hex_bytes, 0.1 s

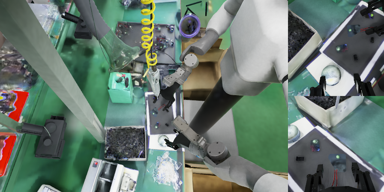R 82 848 386, -56 56 -61, -74 -1 67, 54. L 123 808 219, -48 74 47, 70 0 71, 54. Camera 893, 0 89 46, 100 0 0

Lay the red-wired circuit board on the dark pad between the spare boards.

7CE8067918008008003F78008008008008008003FC
